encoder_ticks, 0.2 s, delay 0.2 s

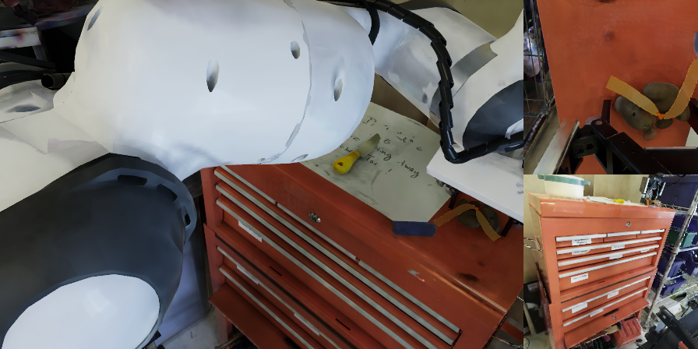R joints -6 42 -7 -69 8 118 -22, 768 -135 13, 13 2 -99, -14 99 0, 70. Camera 241 -267 532, 47 54 -70, 75 -66 0
1982,2522,1968,1262,2138,3385,1796,70

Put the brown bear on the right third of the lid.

1982,2517,1967,1256,2137,3386,1796,70
